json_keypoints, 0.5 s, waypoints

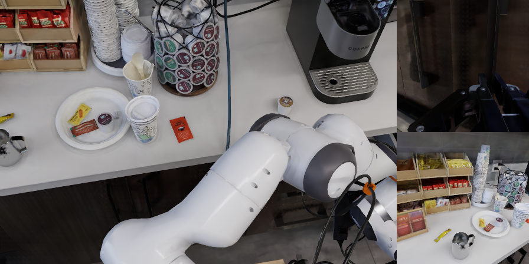R 350 -552 -121, 83 4 -55, 55 1 83, 14. Camera -212 -27 1107, 55 -8 -83, -14 -99 0
{"arm": {"points": [250.2, -556.8, -54.0, 340.5, -552.4, -134.7, 359.4, -551.9, -106.3]}}

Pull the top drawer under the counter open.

{"arm": {"points": [149.1, -559.2, -52.2, 241.4, -555.8, -129.5, 252.9, -555.4, -113.1]}}
